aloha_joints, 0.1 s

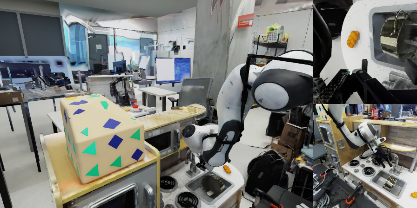R joints 21 50 -26 -106 -39 148 40, 618 -138 156, 4 -63 -78, 5 78 -63, 58. Camera 124 598 737, 78 -57 -27, -59 -81 0
[0.371, 0.879, -0.453, -1.850, -0.677, 2.575, 0.706, 0.69]

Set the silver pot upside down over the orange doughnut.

[-0.015, 0.804, -0.182, -1.859, -0.475, 2.710, 0.301, 0.86]
